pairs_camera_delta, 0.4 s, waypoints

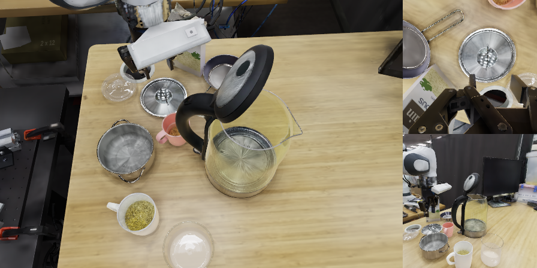R -97 -146 647, -1 40 92, -89 41 -19, 54. Camera 623, 0 -45 -89

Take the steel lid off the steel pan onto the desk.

position x=+0 y=+5 z=+2 rotation rx=-1.2 ry=-0.3 rz=+0.6 grip=-1
